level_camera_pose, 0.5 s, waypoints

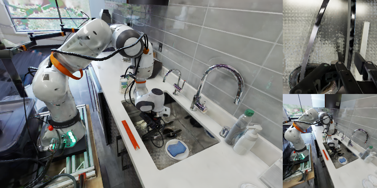R 142 782 692, 8 100 6, -56 0 83, 27. Camera 811, 3 57 82, 100 -5 0
R535696423508600506444500583027

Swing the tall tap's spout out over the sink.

R537680422509599506442500581060
